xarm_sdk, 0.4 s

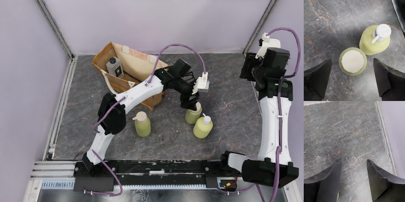R 332 -371 348, 85 -16 -50, -18 -98 0, 43. L 275 -174 192, -22 -80 -55, -96 27 0, 76. Camera -171 18 979, 50 2 -87, 0 -100 -2
right.set_servo_cartesian([332.0, -371.1, 347.8, -180.0, -59.8, -10.6])
right.set_gripper_position(429)
left.set_servo_cartesian([274.6, -174.1, 191.7, 179.7, -56.7, -105.2])
left.set_gripper_position(751)

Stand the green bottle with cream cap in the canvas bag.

right.set_servo_cartesian([332.0, -371.1, 347.8, -180.0, -59.7, -10.5])
right.set_gripper_position(439)
left.set_servo_cartesian([273.9, -183.5, 162.7, 179.9, -56.6, -104.9])
left.set_gripper_position(756)
